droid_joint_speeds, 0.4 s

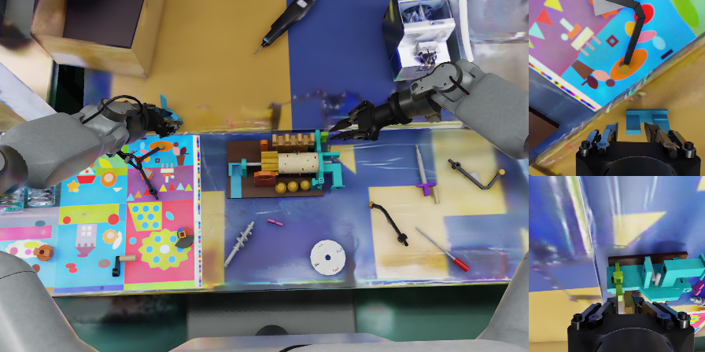R joints 21 51 -105 57 -111 -19 52, 517 -153 103, -3 71 -70, -100 1 6, 20. L joints 155 52 -66 -70 87 -3 -11, 590 237 48, 38 -34 -86, 67 74 0, 40. Camera 136 23 1135, 26 -1 -96, -3 -100 0

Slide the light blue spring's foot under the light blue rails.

[0.06, -0.09, -0.02, 0.10, 0.08, 0.13, 0.03, 0.32, 0.01, 0.05, 0.05, 0.03, -0.06, 0.03, 0.00, 1.00]
